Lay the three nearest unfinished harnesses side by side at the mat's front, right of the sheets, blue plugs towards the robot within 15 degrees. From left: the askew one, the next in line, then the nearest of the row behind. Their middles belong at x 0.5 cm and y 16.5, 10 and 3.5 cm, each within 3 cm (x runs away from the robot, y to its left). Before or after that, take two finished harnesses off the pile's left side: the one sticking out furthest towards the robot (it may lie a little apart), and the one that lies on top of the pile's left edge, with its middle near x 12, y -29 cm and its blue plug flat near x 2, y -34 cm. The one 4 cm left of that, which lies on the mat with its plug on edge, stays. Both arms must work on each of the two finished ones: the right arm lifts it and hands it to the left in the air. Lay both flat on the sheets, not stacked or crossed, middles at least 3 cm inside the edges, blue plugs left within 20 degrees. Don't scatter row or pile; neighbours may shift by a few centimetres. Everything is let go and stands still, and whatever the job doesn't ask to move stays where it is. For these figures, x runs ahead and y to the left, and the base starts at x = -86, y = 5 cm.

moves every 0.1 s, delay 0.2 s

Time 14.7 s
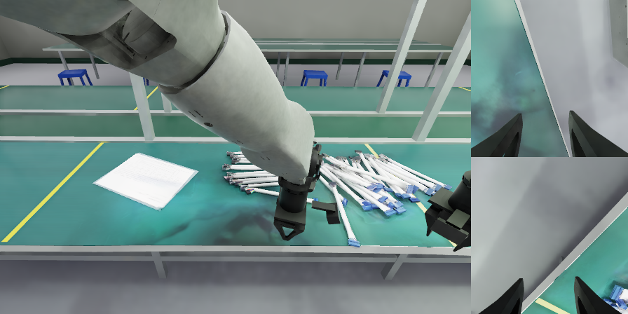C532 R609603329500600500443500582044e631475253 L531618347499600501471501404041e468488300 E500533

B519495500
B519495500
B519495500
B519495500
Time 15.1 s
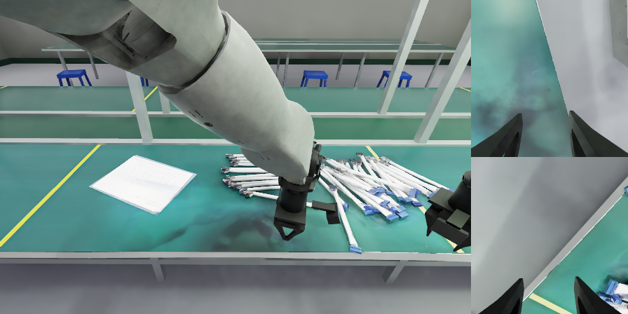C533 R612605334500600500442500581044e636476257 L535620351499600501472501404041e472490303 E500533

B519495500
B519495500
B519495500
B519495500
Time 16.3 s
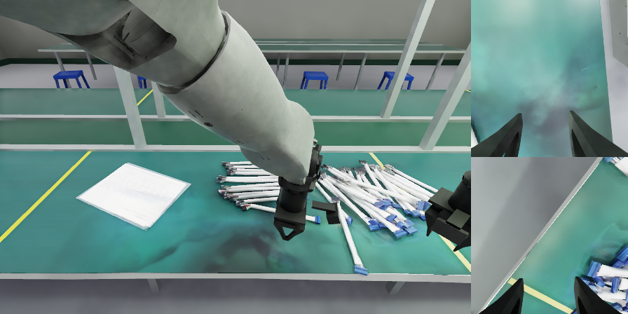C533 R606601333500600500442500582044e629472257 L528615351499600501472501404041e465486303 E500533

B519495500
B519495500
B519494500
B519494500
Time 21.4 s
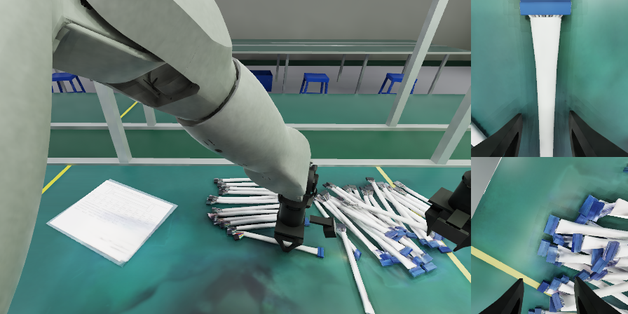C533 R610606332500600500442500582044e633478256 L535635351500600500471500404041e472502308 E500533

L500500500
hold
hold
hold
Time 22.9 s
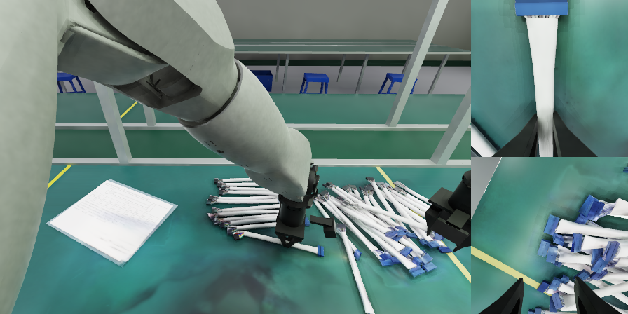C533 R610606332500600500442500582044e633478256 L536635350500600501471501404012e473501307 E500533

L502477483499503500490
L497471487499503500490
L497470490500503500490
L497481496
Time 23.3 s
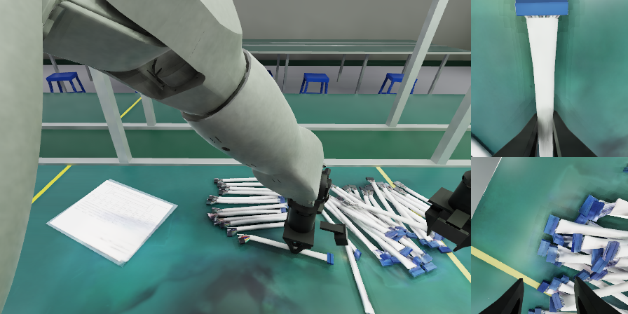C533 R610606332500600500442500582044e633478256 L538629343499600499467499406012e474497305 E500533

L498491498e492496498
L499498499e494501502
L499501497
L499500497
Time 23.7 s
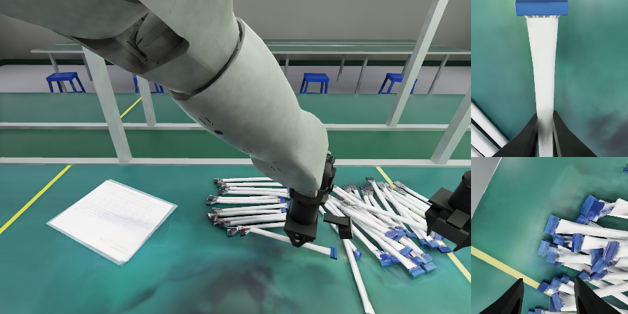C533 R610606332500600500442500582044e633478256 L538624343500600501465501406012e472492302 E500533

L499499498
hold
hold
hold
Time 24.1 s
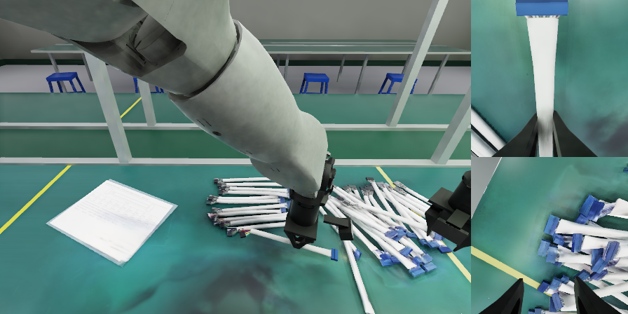C533 R610606332500600500442500582044e633478256 L538624343500600500465500406012e471493303 E500533

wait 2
L488501498500505500490
L476501496500510500490
L467501494500514500490
L465499497500515499490
L473498497500512499490
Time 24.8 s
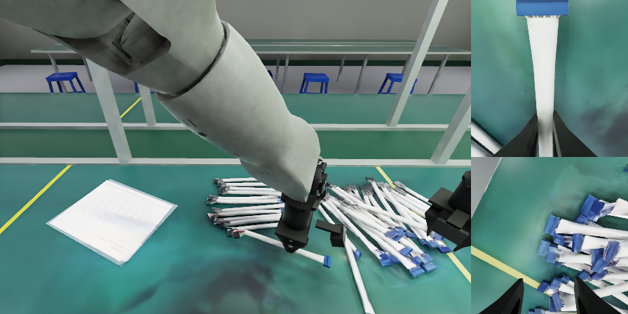C533 R610606332500600500442500582044e633478256 L530626341499600500454499411012e467491302 E500533

L472499496500512499490
L468500494500515499490
L472499494500513500490
L471499497501512500490
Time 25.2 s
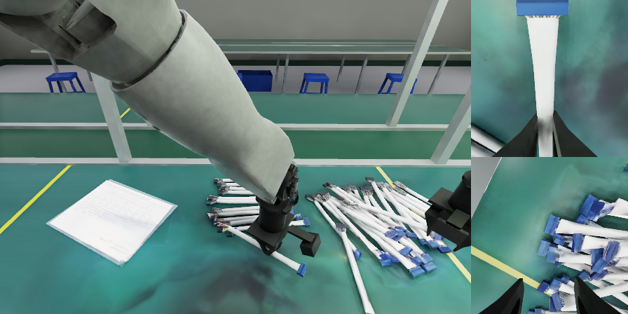C533 R610606332500600500442500582044e633478256 L517626338500600499436499423012e460488300 E500533

L469500496501515499490
L473499494500512499490
L470499495500511500490
L469500495500515499490
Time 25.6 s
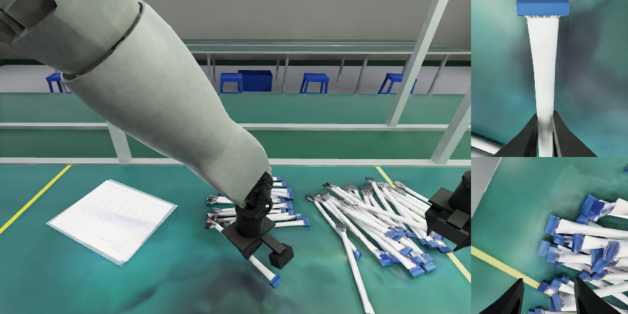C533 R610606332500600500442500582044e633478256 L504627337499600499424499435012e453485297 E500533

L474499495500513499490
L471499495500512499490
L469500495500515499490
L474499495500512499490
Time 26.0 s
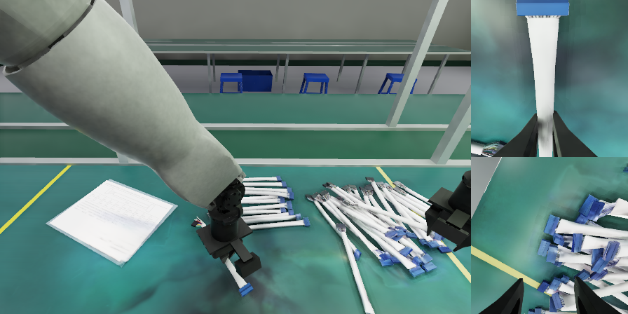C533 R610606332500600500442500582044e633478256 L490627335499600500411500455012e446482294 E500533

L472500496500512500490
L469500494500515500490
L473499494500512499490
L475501495500510499490
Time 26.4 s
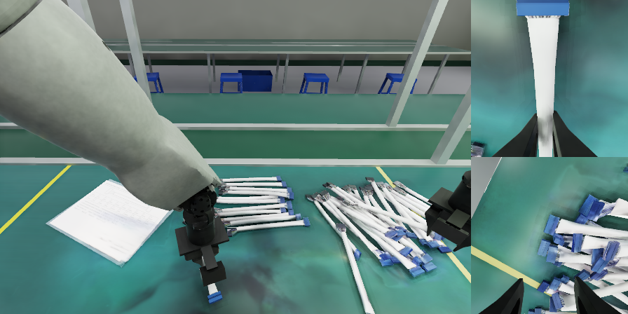C533 R610606332500600500442500582044e633478256 L478628333499600501404499473012e439481291 E500533

L479502497500511499490
L482502496499510500490
L487501497500507500490
L491504498500506499490
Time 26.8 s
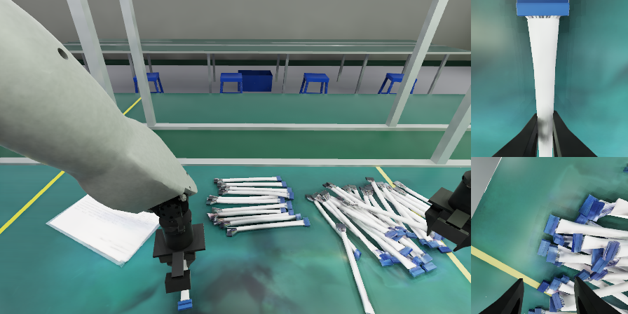C533 R610606332500600500442500582044e633478256 L469629331499600501401499487012e433481289 E500533

L494506499500505499490
L495507499499504500490
L496507498499504500490
L498507498499503500490
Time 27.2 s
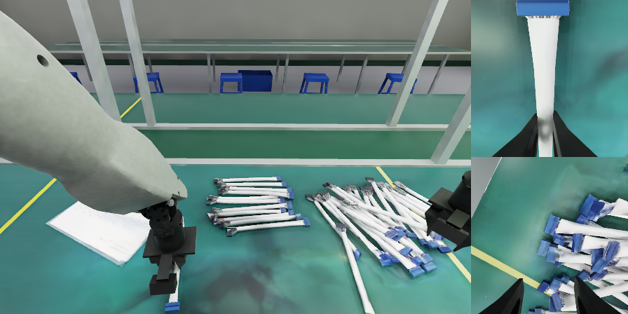C533 R610606332500600500442500582044e633478256 L467630331500600501400500494012e430482289 E500533

L498507499
L499508499
L500507500
L500504500500500500515
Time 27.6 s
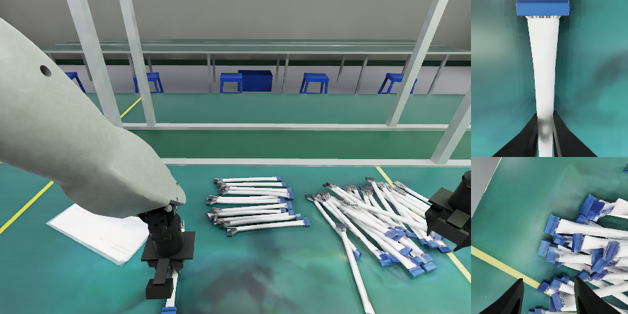C533 R610606332500600500442500582044e633478256 L466632330500600500400500496012e430483290 E500533

L500501502500500500515
L500500502500501500513
hold
hold
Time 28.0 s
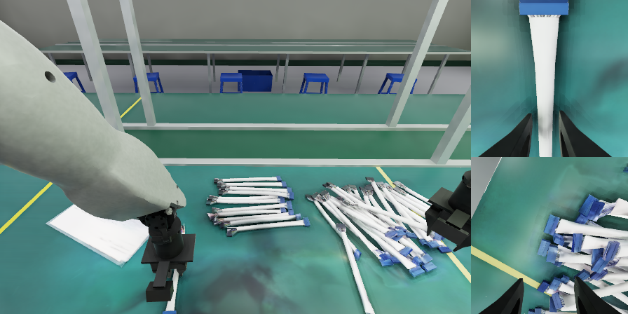C533 R610606332500600500442500582044e633478256 L466633330499600500400499496025e430484291 E500533

hold
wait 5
L501490500500498499500
L502480501500496499500
L508476506501491500500
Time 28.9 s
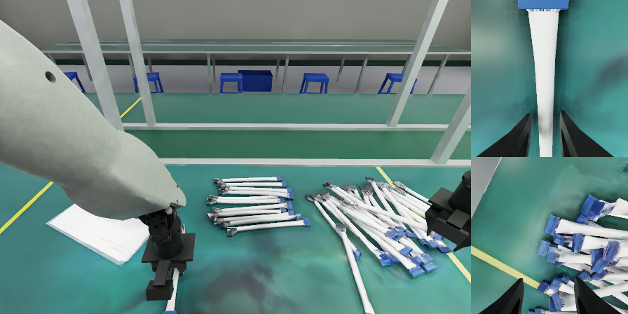C533 R610606332500600500442500582044e633478256 L466632330500600500400500495025e430482289 E500533

L514476511502487500500
L522486513501484500500
L526493517501482501500
L527498517500482501500
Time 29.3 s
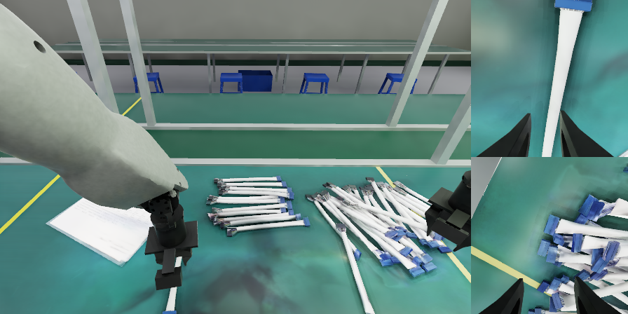C533 R610606332500600500442500582044e633478256 L471625333502600500403502477025e433480288 E500533

L527500515500482501500
L526500515500481501500
L527499515500481500500e515508511
L527499516500481500500
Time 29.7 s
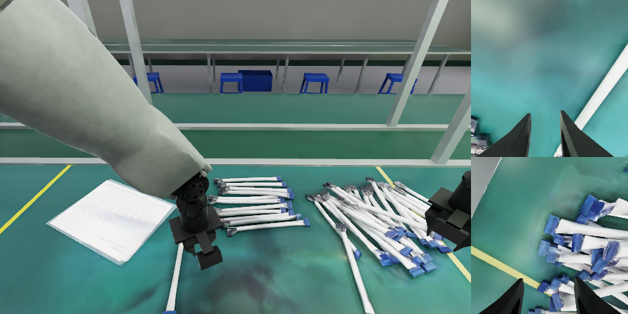C533 R610606332500600500442500582044e633478256 L484624341501600501415501448025e442481292 E500533

L526500516500481500500
L526500516500481501500
L528500515500481501500
L528500515500482500500
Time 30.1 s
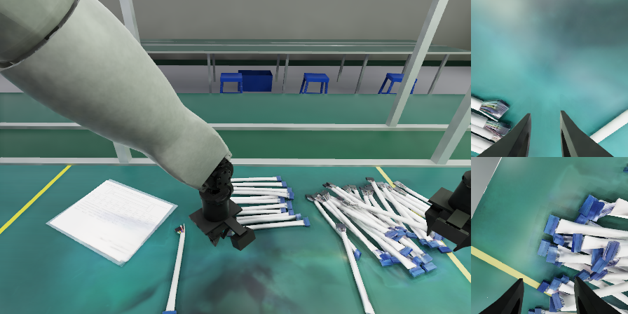C533 R610606332500600500442500582044e633478256 L494623348501600501433501426025e448484296 E500533

L528500515499482500500
L526500515499481500500
L527500515500481501500e521509508
L528500514500481501500e521509508
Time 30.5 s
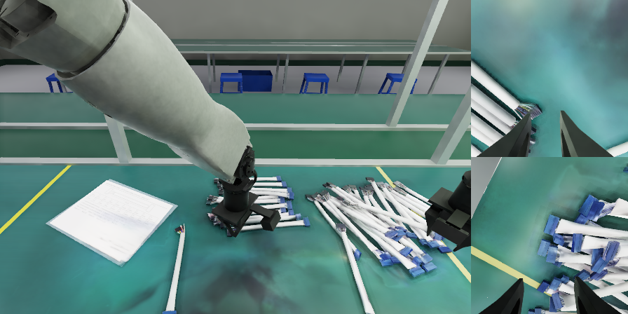C533 R610606332500600500442500582044e633478256 L504622354501600501453501412025e453488299 E500533

L529499514500481501500
L529500514499481500500
L525500514499482500500
L516501508500489500500
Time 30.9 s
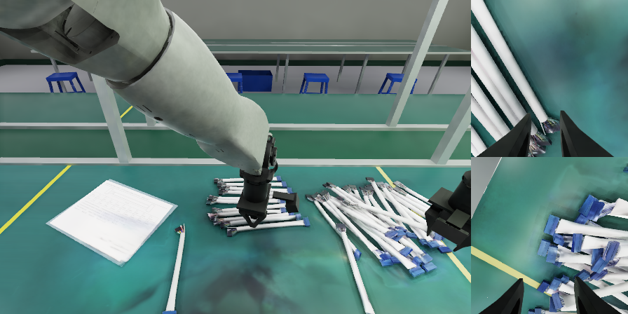C533 R610606332500600500442500582044e633478256 L516621361500600501483501401025e460492303 E500533

L514501506500491500500
L514500506499490500500
L516500507500491500500
L513501505500493500500
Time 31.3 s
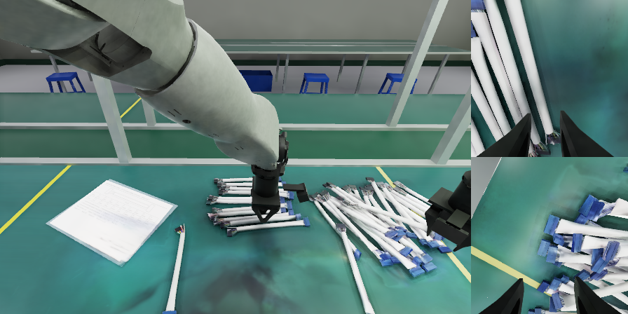C533 R610606332500600500442500582044e633478256 L521621363500600500496500400025e463495305 E500533

L508501502500496500500
L506500502500496500500
L507500502499495500500
L509500503499495500500
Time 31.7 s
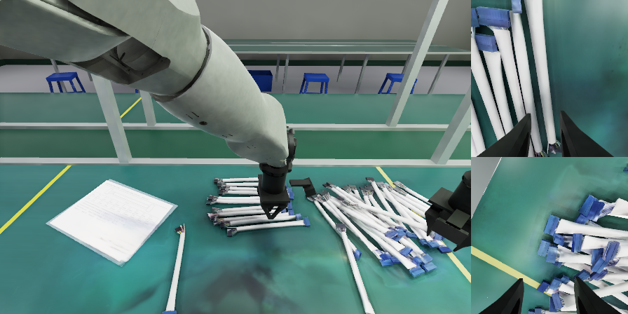C533 R610606332500600500442500582044e633478256 L524621365500600501505501400025e466497306 E500533

L509500502500496500500
L508500501500496500500e512500499
L506500501500497500500e512498498
L504500500
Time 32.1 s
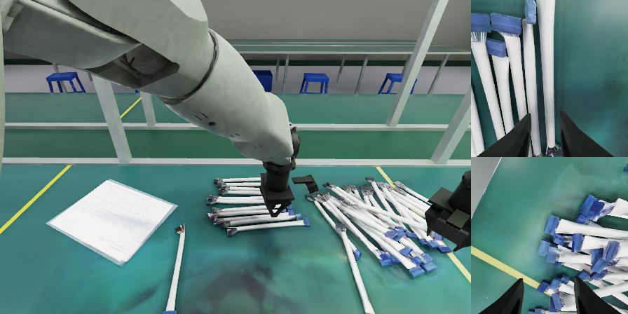C533 R610606332500600500442500582044e633478256 L528621366500600500511500401025e468498306 E500533

L502499500
L501498500
hold
hold
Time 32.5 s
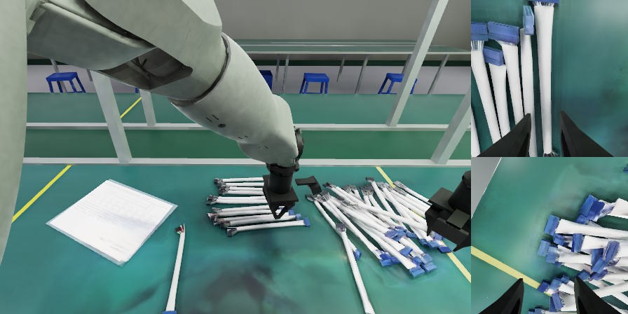C533 R610606332500600500442500582044e633478256 L529622366500600500512500401025e470498306 E500533

hold
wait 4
L502510498499499500500
L504519496499498500500
L503525496
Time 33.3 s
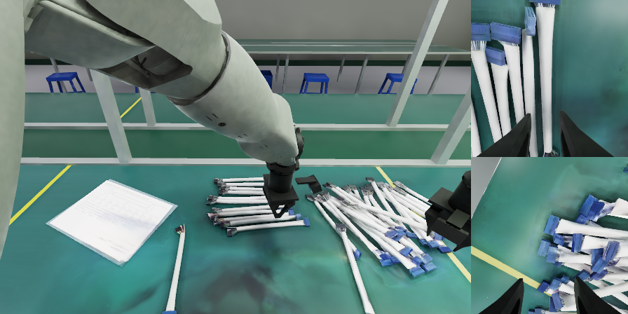C533 R610606332500600500442500582044e633478256 L529622366500600500512500401025e470499307 E500533

L503529494
L502526495
L500522497
L500515500
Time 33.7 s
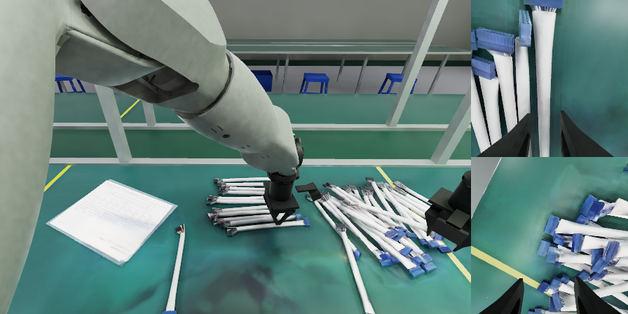C533 R610606332500600500442500582044e633478256 L529631365499600500514500401025e471503309 E500533

L501510500e507503501
L501505499500500500475e507500499
L502502499501500500475
L501502499500500500488
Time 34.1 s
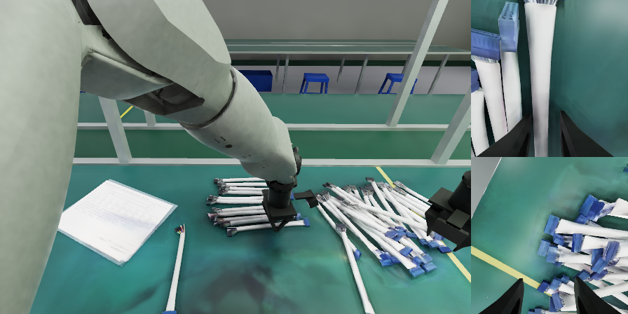C533 R610606332500600500442500582044e633478256 L529634366499600500515500401012e473506310 E500533

L500502498499500500489
L501502499500501500489
L501502499500501500489
L501497497
L502492495
L501482489500504500490
L501472485500508500490
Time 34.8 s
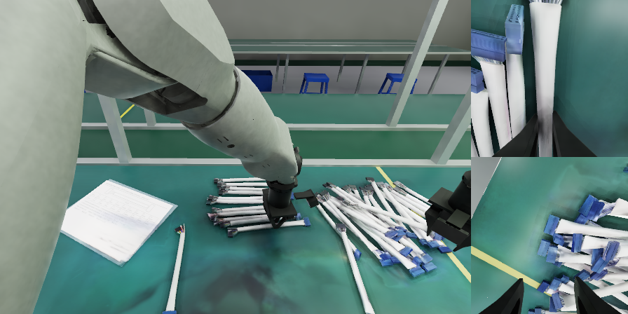C533 R610606332500600500442500582044e633478256 L529634364499600500513500401012e473502308 E500533

L502466487501510500490
L501466490502509500490
L499480496501505500490e490487493
L498492499e491497499
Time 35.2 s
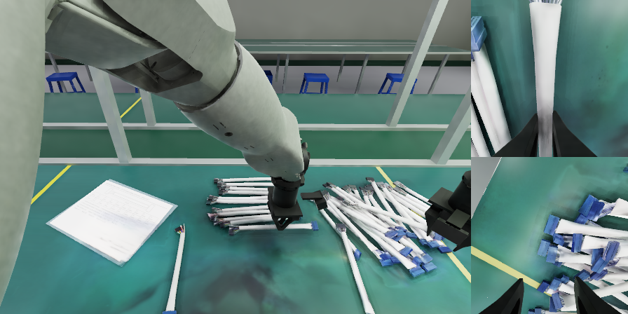C533 R610606332500600500442500582044e633478256 L531624359499600500502500400012e473497305 E500533

L497500501
L496503500
L498501500
hold
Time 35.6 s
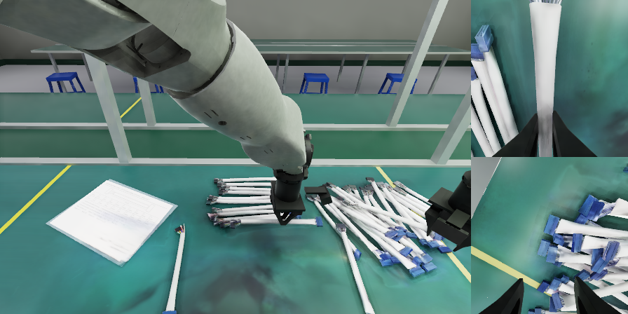C533 R610606332500600500442500582044e633478256 L532621358500600500500500400012e471494303 E500533

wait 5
L494500497500505500490
L488501494500510500490
L482501490500515500490
L478499490500518500490
L478497490500519499490e480490494
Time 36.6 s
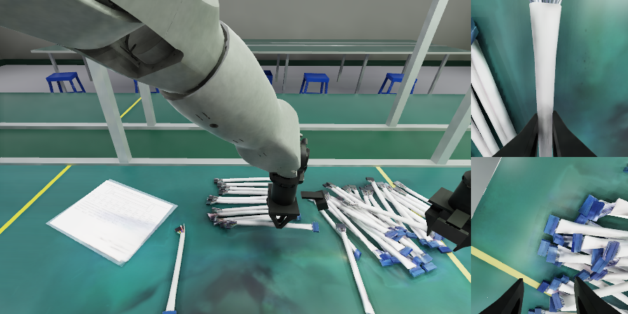C533 R610606332500600500442500582044e633478256 L526623355499600500483500401012e468493303 E500533

L477498489500518499490e478491495
L476499488500518499490
L477499488500519500490
L478498488500519500490
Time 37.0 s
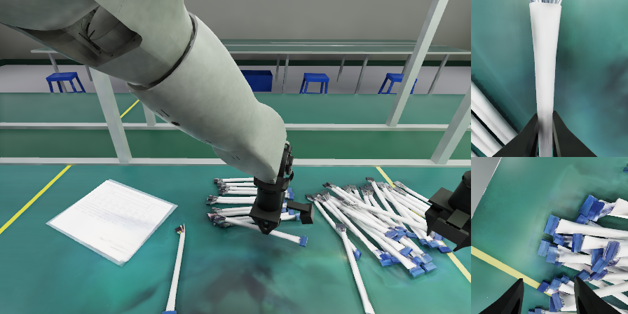C533 R610606332500600500442500582044e633478256 L516624351499600500457500410012e462489301 E500533

L478498488500519499490
L477499488500519499490
L477499489500518500490
L478499489500518500490
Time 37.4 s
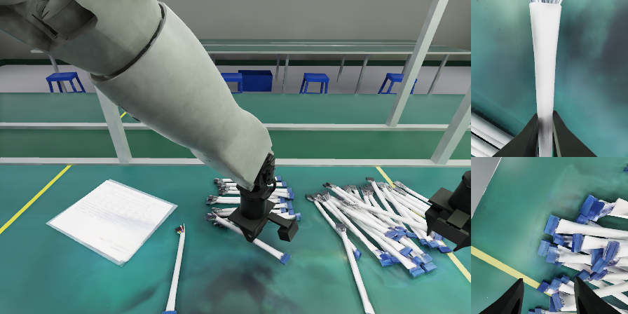C533 R610606332500600500442500582044e633478256 L506624346499600500433499426012e457486298 E500533

L479499488500519499490
L477499488500519499490
L477499488500519500490
L478499488500519500490
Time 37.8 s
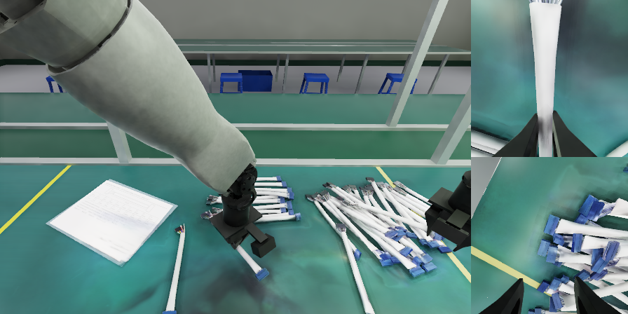C533 R610606332500600500442500582044e633478256 L498625342499600501417500444012e453483295 E500533

L478499487500519499490
L477499487499518499490
L477499488499517500490
L488499493500510500490
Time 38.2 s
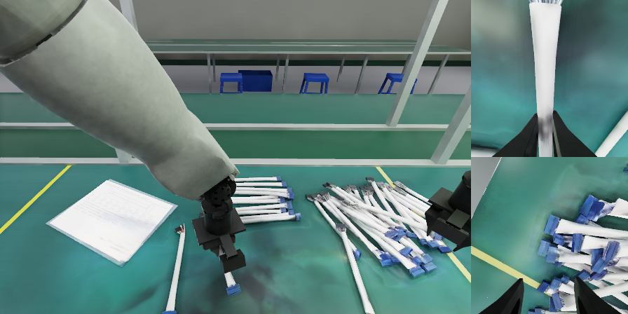C533 R610606332500600500442500582044e633478256 L487626337499600501404500473012e447481293 E500533

L492504494500509500490
L492508494500511499490
L493508494499508500490
L495509496499503500490
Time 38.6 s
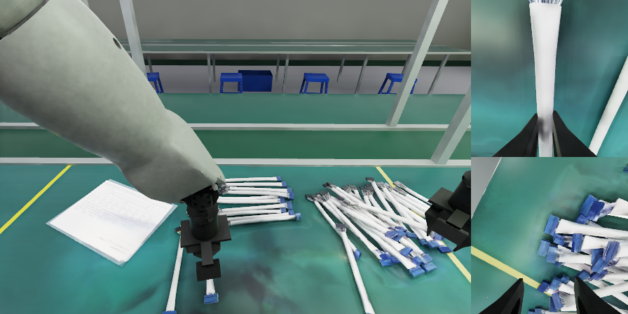C533 R610606332500600500442500582044e633478256 L484626336500600502401500487012e444481292 E500533

L499510498499503500490
L500510498
L500508498500502500490
L500506499
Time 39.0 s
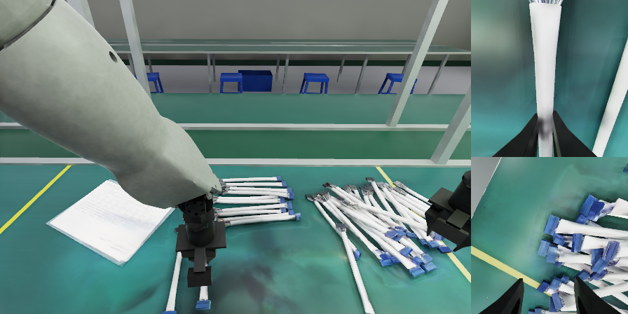C533 R610606332500600500442500582044e633478256 L483630334500600501400500491012e443482293 E500533

L500506500e509501503
L500508500e511502504
L500506500
L501503500499501500515
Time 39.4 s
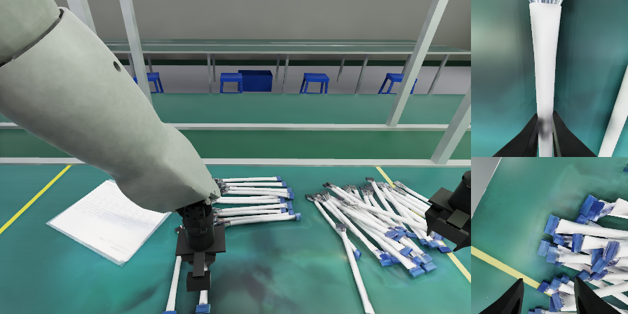C533 R610606332500600500442500582044e633478256 L482633334500600501400500492012e443483294 E500533

L500500501500500500515
L500500501500500500513
hold
hold
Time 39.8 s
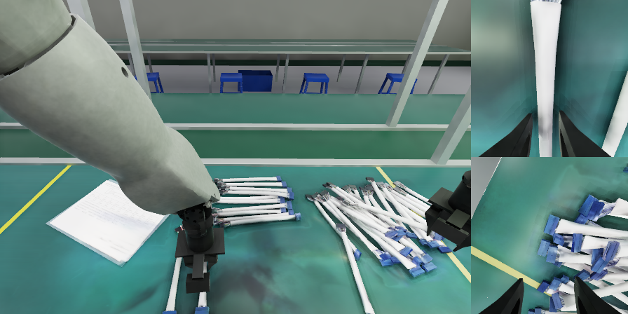C533 R610606332500600500442500582044e633478256 L482633334500600501400500492025e445484295 E500533

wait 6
L501490500500498500500
L502480501500497500500
L506476505501492500500
L510476511501488500500
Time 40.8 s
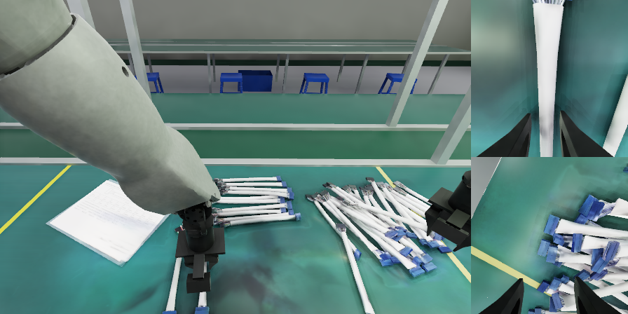C533 R610606332500600500442500582044e633478256 L483630334500600500401500488025e446482293 E500533

L515486513501485500500
L517493518501483500500
L518498517500482500500
L518501516500481501500
